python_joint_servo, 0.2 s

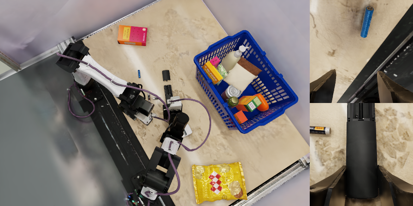R joints 35 106 38 35 -27 -17, 304 -11 19, 35 80 -48, 92 -40 0, 38. L joints -60 95 65 -62 -1 8, 129 100 71, -1 4 -100, -93 -37 0, 51. Camera 104 -206 1184, 12 21 -97, 86 -51 -1
right.servo_j([0.605, 1.849, 0.668, 0.619, -0.479, -0.295])
right.gripper.move(0.038)
left.servo_j([-1.043, 1.652, 1.135, -1.087, -0.022, 0.146])
left.gripper.move(0.051)

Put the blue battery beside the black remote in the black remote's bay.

right.gripper.move(0.000)
left.servo_j([-1.087, 1.713, 1.165, -1.029, -0.010, 0.191])
left.gripper.move(0.052)
